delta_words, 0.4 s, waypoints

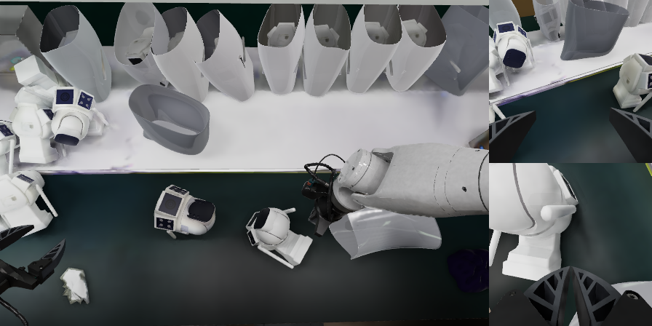R 188 744 177, -24 97 -6, 44 17 88, 3. L -418 632 111, 30 58 76, 93 1 -37, 90. Camera 856, 1 91 41, 100 -1 0

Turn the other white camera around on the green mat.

R right 0 close 1 L right 26 up 12 away 8 tipnear 8 cw 14 tipleft 2 close 1
